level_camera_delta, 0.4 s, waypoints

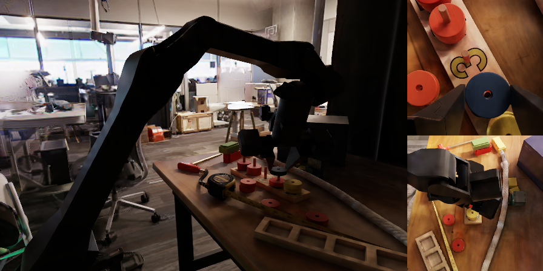R 162 193 554, -2 89 46, 100 1 3, 33. Camera 249, 0 21 98, 100 2 0

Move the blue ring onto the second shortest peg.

R501503497500509500497
